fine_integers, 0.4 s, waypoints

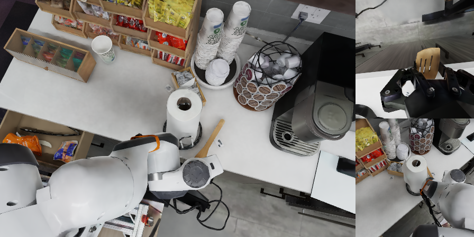R 257 -387 236, 6 -4 -100, 19 98 -3, 57. Camera 199 -334 1177, 27 6 -96, 23 -97 0
25650,-38667,23611,2883,30633,-559,5744

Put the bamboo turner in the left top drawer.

16388,-39674,32110,5692,34471,-2291,1676
